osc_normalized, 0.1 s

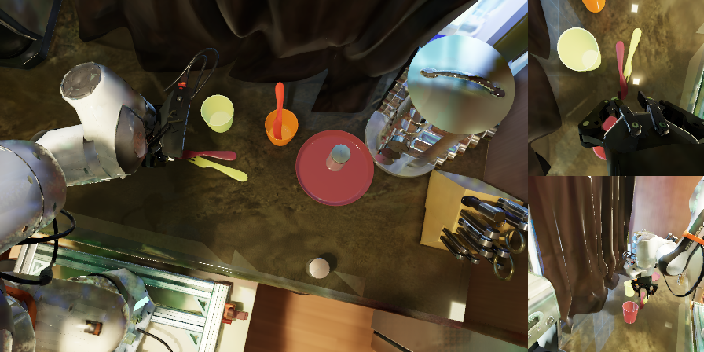R 354 -51 79, 0 -19 -98, -100 -8 1, 42. Camera 146 -314 1024, 20 4 -98, 22 -98 0

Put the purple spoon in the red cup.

[0.001, -0.001, -0.015, -0.013, 0.000, 0.019, 0.05]
